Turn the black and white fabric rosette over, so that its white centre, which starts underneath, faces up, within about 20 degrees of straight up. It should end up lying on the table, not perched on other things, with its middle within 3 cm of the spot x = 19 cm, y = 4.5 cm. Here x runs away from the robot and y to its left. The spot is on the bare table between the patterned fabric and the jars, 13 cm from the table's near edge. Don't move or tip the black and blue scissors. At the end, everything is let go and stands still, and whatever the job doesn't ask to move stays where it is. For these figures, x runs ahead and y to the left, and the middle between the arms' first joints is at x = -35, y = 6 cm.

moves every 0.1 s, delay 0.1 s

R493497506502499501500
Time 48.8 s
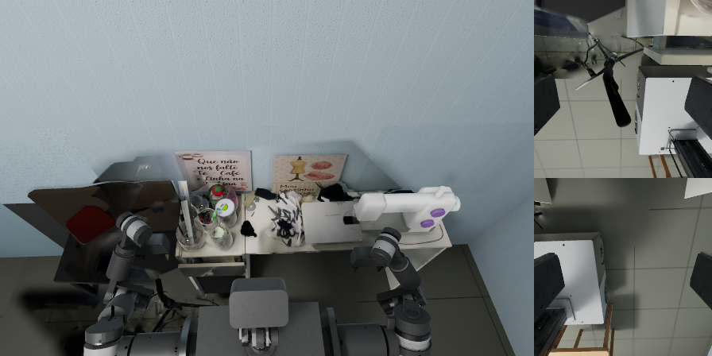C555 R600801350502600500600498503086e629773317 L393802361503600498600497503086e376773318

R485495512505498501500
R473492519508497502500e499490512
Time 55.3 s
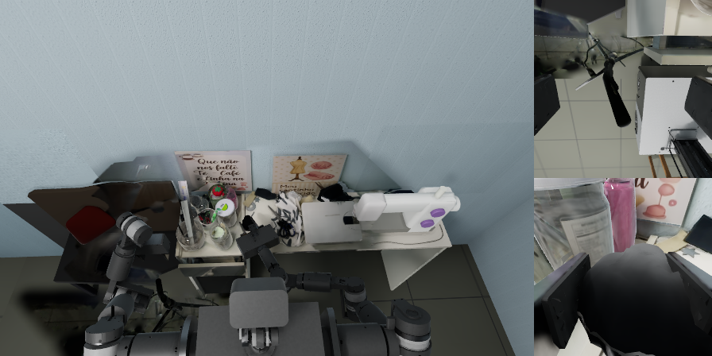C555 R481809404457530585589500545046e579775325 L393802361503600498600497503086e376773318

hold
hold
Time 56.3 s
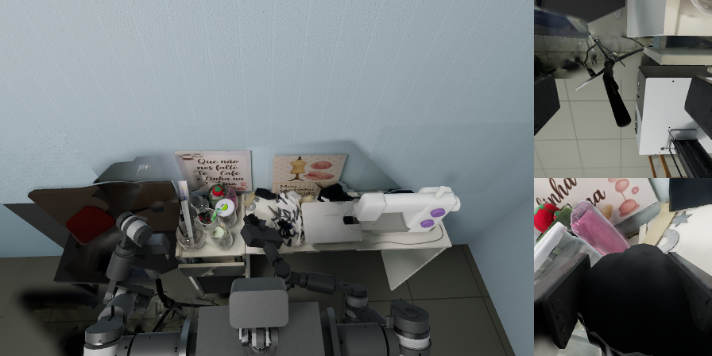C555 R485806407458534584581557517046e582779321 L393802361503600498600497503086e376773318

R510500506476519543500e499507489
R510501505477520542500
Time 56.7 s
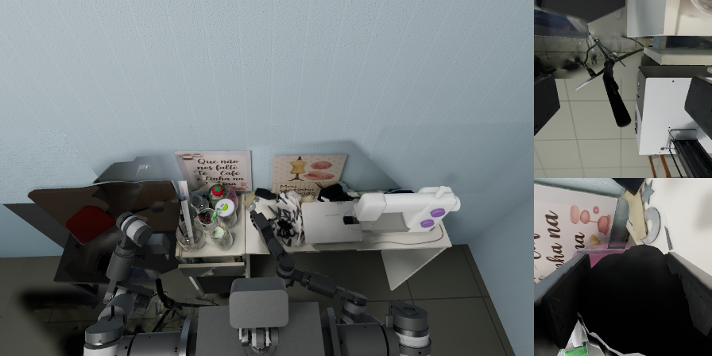C555 R490805410459540582520592465046e580783313 L393802361503600498600497503086e376773318

R507507504479521544500
R505511503480521542500e493505487
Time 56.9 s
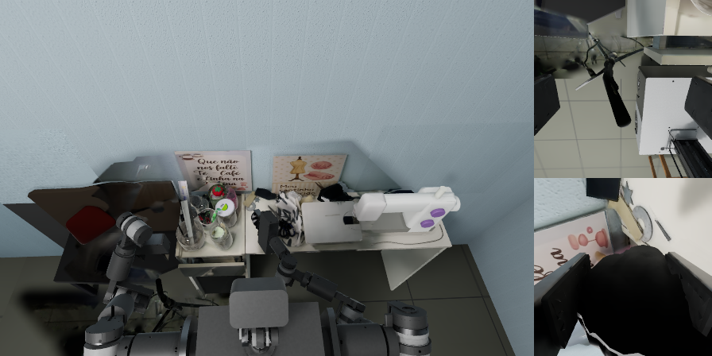C555 R491807411458540581483585449046e578785309 L393802361503600498600497503086e376773318

R505513503480521542500e495503490
R504515502483518537500
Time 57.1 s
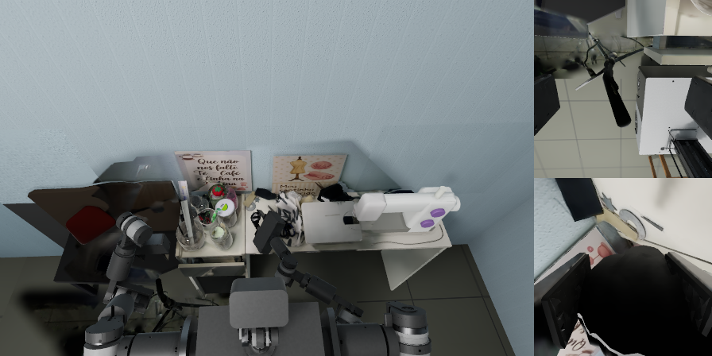C555 R492809412458540581450564442046e576787306 L393802361503600498600497503086e376773318

R503517501484517534500
R501515500486514529500
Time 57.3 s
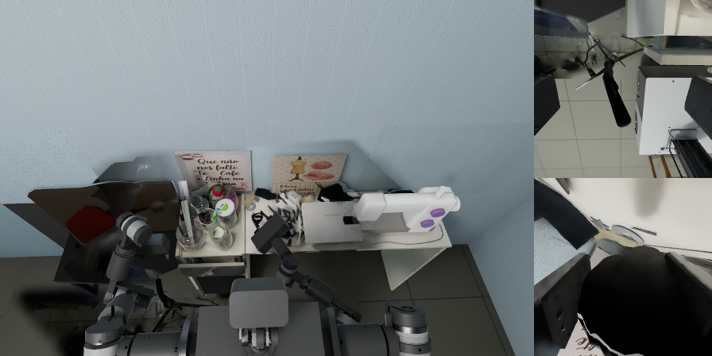C555 R494812413459541582428540444046e574788302 L393802361503600498600497503086e376773318

R500513500489511524500e499501497
R500511500492508518500e505500503
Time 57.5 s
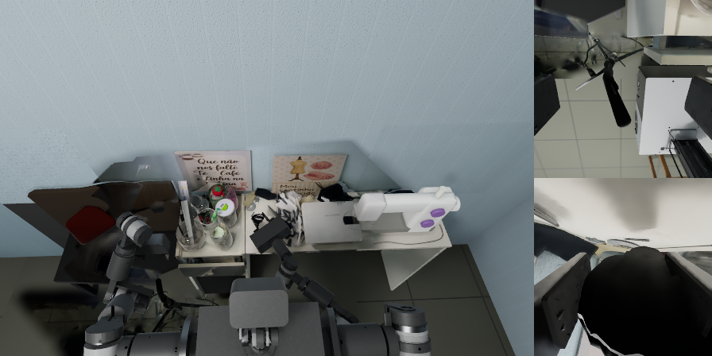C555 R493816412458541581416517448046e572788300 L393802361503600498600497503086e376773318

R501509500495506511500
R500506500497503506500
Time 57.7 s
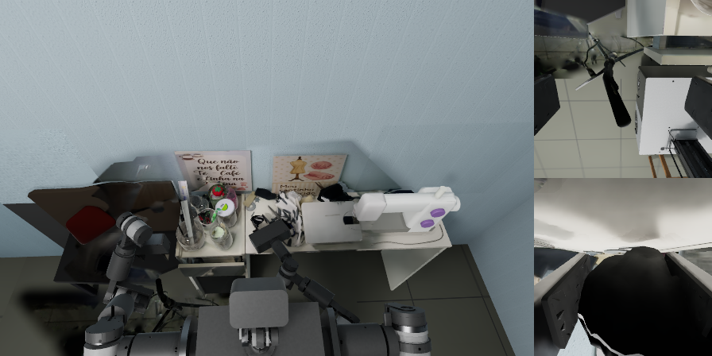C555 R494818413459541581412505453046e573788300 L393802361503600498600497503086e376773318

R499504500e508499508
R500503500e510499509
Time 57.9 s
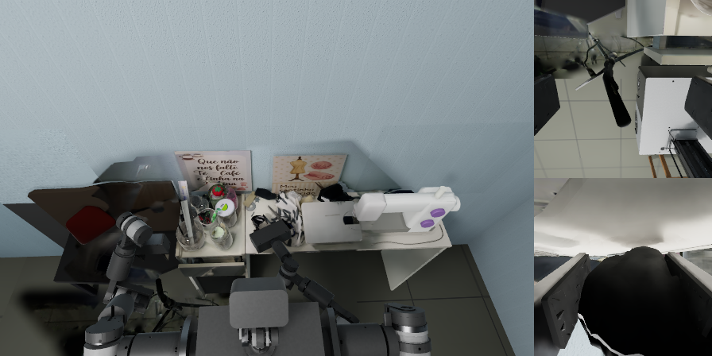C555 R493819412458540581411501454046e573788300 L393802361503600498600497503086e376773318

R502501501
hold
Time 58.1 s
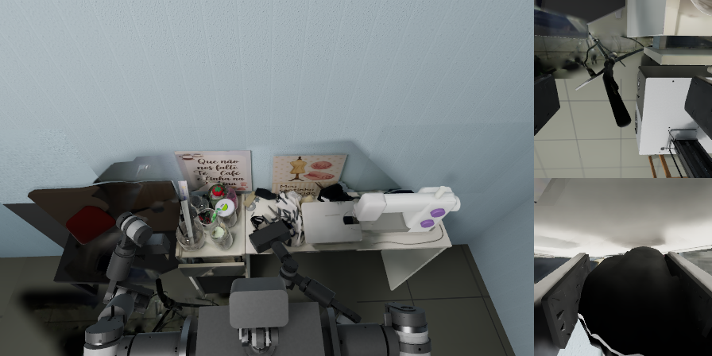C555 R493819412458540581411501454046e574788302 L393802361503600498600497503086e376773318

hold
R500500500500500500540
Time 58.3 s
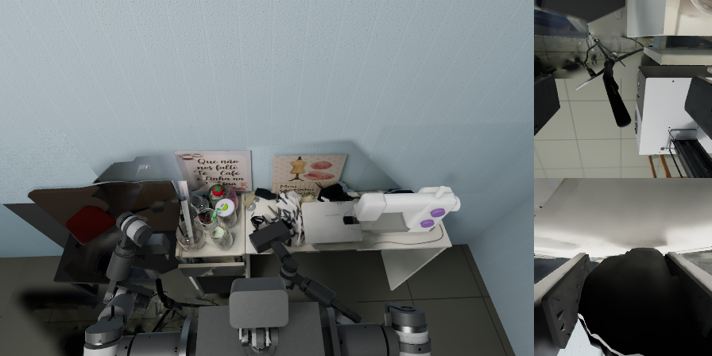C555 R493819412458540581411501454046e574788302 L393802361503600498600497503086e376773318

R500500500500500500540
R500500500500500500520
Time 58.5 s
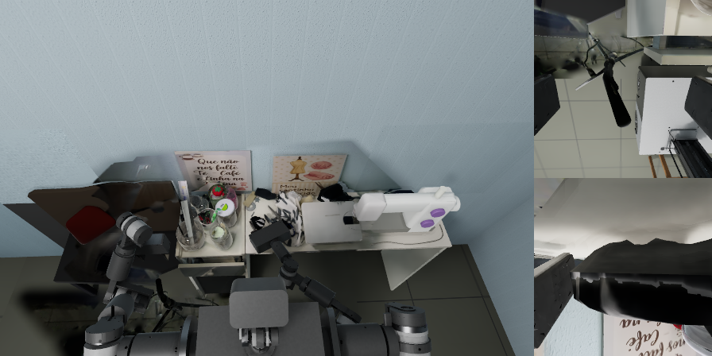C555 R493819412458540581411501454076e574788302 L393802361503600498600497503086e376773318

hold
hold
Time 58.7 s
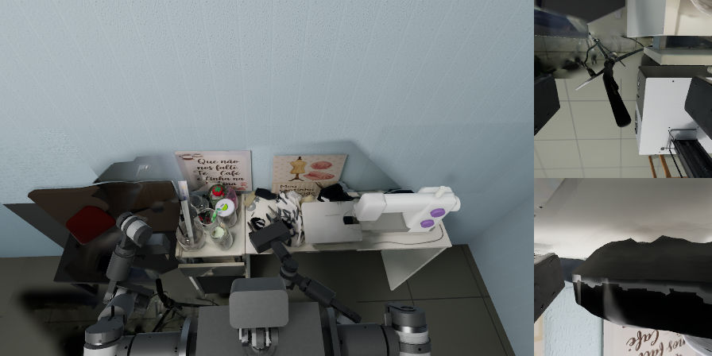C555 R493819412458540581411501454086e574788302 L393802361503600498600497503086e376773318

hold
R501494499
R501489497
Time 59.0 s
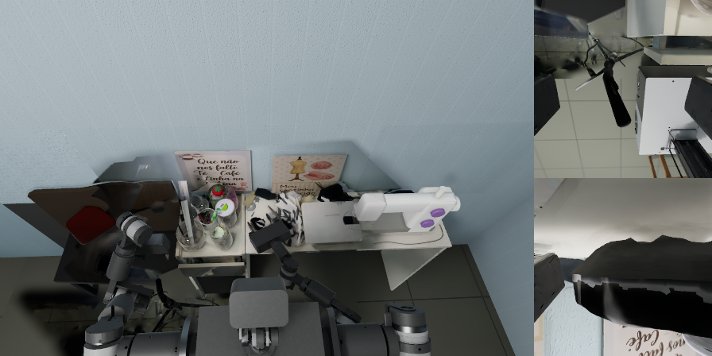C555 R493819412458540581411501454086e574788302 L393802361503600498600497503086e376773318

R505482489
R508477482e521504500
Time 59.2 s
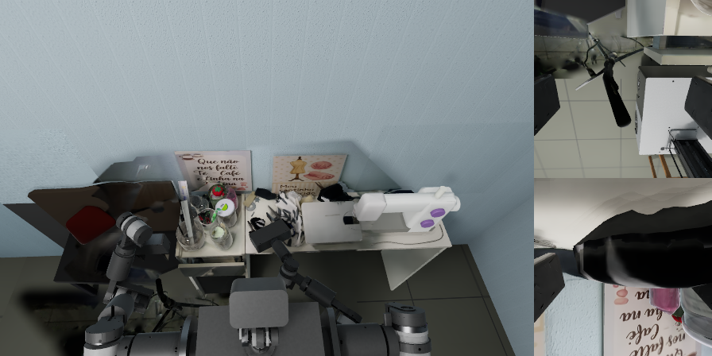C555 R494815411458540581411501454086e576788302 L393802361503600498600497503086e376773318

R513479472e527507495
R517483465
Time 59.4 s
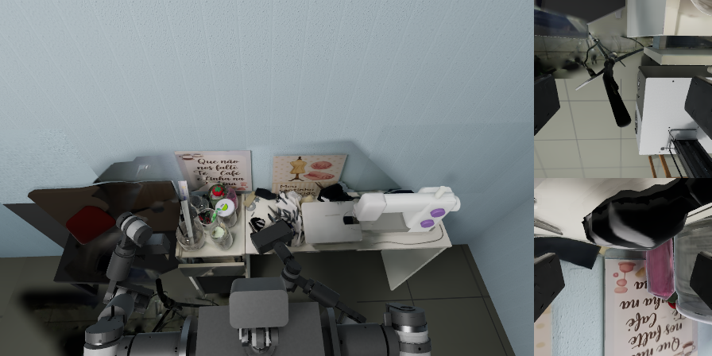C555 R496810407458540581411501454086e580790300 L393802361503600498600497503086e376773318

R517489467
R515494470
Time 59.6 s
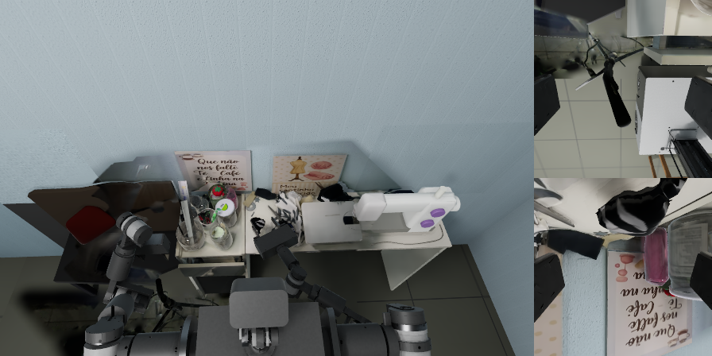C555 R500806400458540581411501454086e585791297 L393802361503600498600497503086e376773318

R510498478
R507500485e512502495
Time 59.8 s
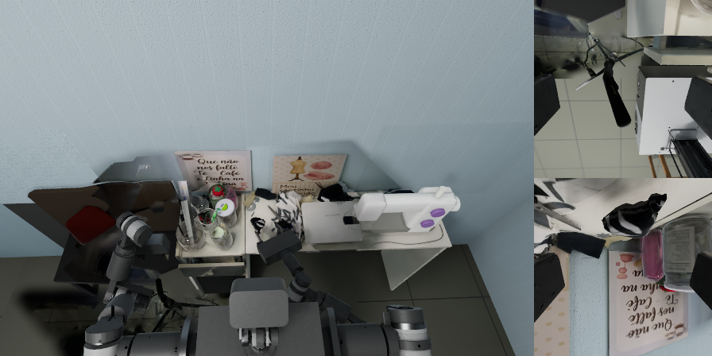C555 R502805395458540581411500454086e588793293 L393802361503600498600497503086e376773318

R504500493e509500501
R502501499
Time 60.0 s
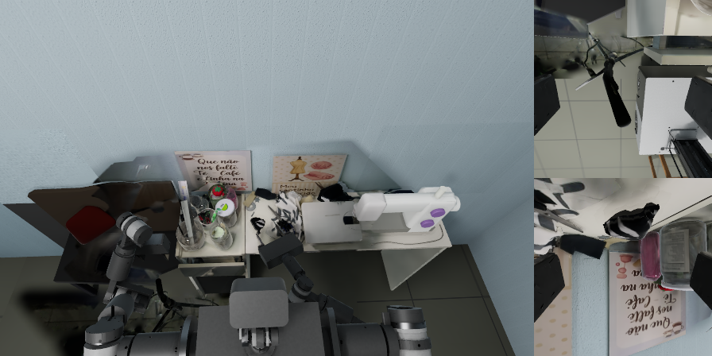C555 R504805391458541581411500454086e590793291 L393802361503600498600497503086e376773318

hold
hold
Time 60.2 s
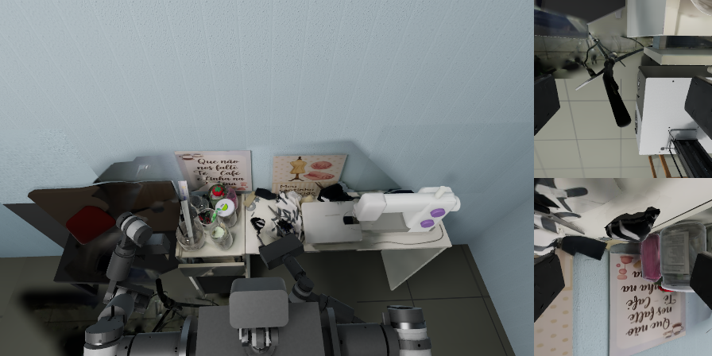C555 R504806391458541581411501454086e591793292 L393802361503600498600497503086e376773318

hold
hold
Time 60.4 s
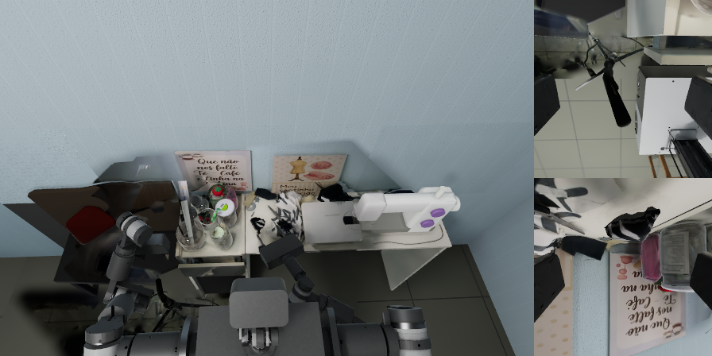C555 R504806391458541581411501454086e591793292 L393802361503600498600497503086e376773318

hold
hold
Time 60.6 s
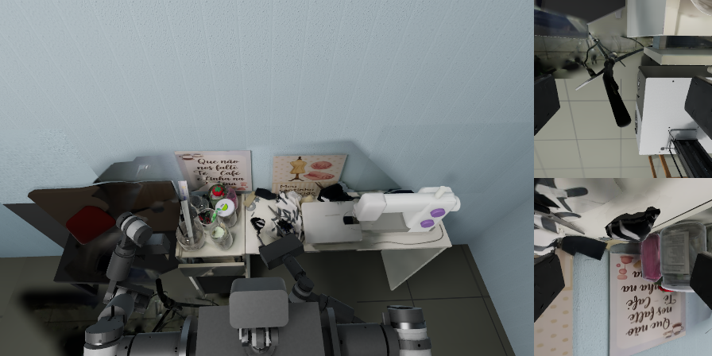C555 R504806391458541581411501454086e591793292 L393802361503600498600497503086e376773318

hold
hold
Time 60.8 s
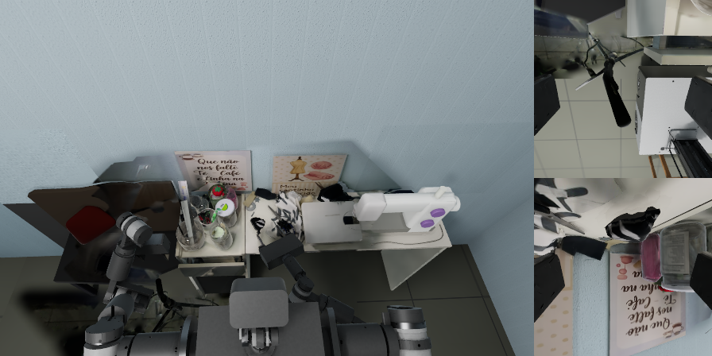C555 R504806391458541581411501454086e591793292 L393802361503600498600497503086e376773318

hold
hold
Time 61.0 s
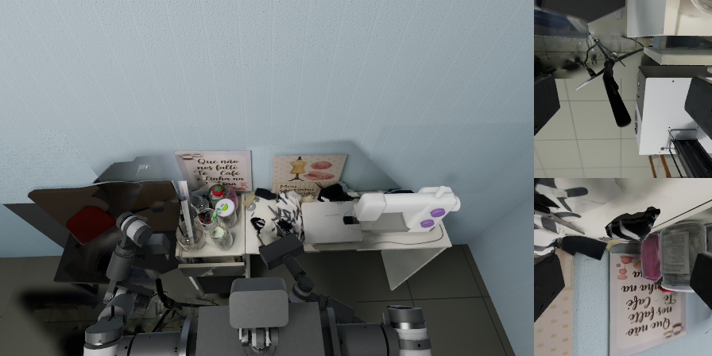C555 R504806391458541581411501454086e591793292 L393802361503600498600497503086e376773318

hold
hold
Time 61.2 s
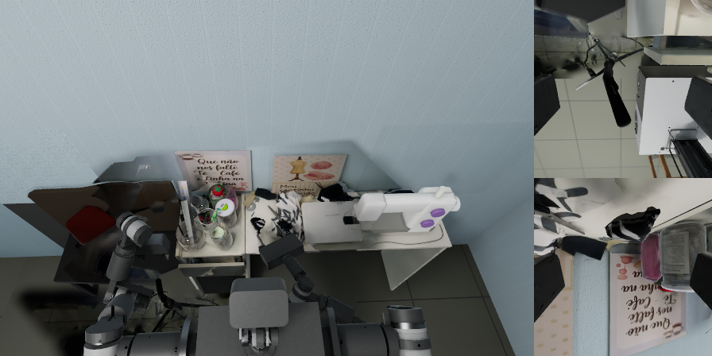C555 R504806391458541581411501454086e591793292 L393802361503600498600497503086e376773318

done
